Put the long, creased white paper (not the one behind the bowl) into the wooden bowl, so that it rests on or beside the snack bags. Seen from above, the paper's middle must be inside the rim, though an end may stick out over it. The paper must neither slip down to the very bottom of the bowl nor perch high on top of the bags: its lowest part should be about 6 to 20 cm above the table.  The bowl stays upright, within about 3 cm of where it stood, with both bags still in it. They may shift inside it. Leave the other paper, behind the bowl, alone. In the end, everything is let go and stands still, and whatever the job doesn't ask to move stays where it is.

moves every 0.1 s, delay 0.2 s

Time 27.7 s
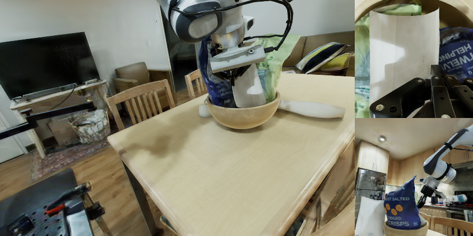C526 R544550405517587545402510517001e443445320

R499499498
R499499498
R499499498
R499499498499500500527
R499498498499500500527
R499498498499500500525
R499498498500500500515
R497491494500500500505
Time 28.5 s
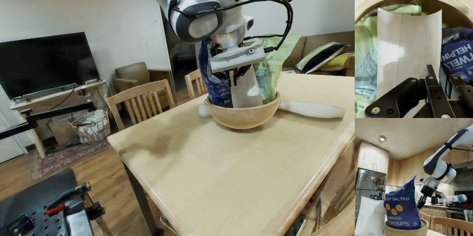C526 R544550405517588545402510517019e443445320

R495484491
R491469483
R488457476
R484444468
R481437463
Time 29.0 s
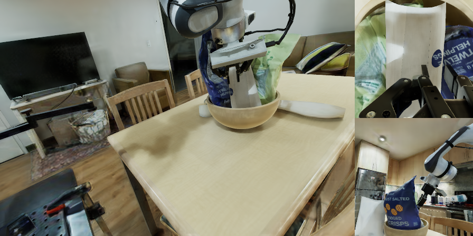C526 R545545403518587545402511517029e441442318

R479437462
R478441463
R480454470
R483467477
R488483486
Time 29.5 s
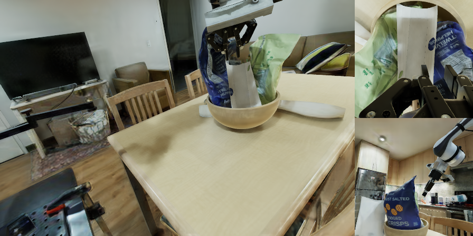C526 R541522392518587545402511517029e431431309

R492495493
R495502497
R497504499
R498503500
hold
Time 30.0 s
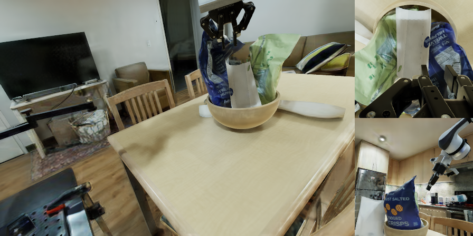C526 R538515387517588545402510517029e425427304

hold
hold
hold
hold
hold
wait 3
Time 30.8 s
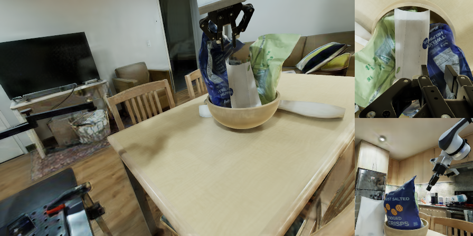C526 R537516387517588545402510517029e425427304

hold
hold
hold
hold
hold
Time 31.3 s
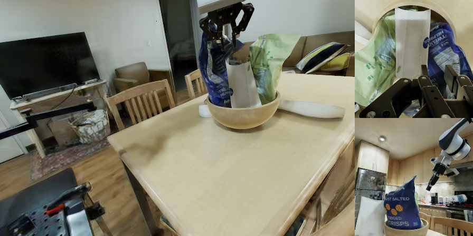C526 R537515387517588545402510517029e425427304

done
